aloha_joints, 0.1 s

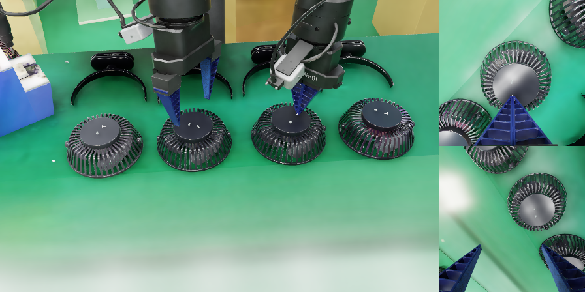R joints -77 -27 59 -82 -57 87 99, 450 -20 140, 19 -4 -98, -82 54 -18, 94. L joints -39 42 -33 -98 49 88 90, 395 179 66, 16 -12 -98, -69 -72 -2, 2. Camera 972 -6 624, -67 4 -75, 7 100 -1
[-0.677, 0.726, -0.573, -1.716, 0.850, 1.542, 1.569, 0.02, -1.335, -0.475, 1.037, -1.423, -1.001, 1.521, 1.732, 0.91]

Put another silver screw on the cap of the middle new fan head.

[-0.674, 0.725, -0.571, -1.713, 0.853, 1.534, 1.573, 0.13, -1.335, -0.475, 1.037, -1.423, -1.001, 1.521, 1.732, 0.91]
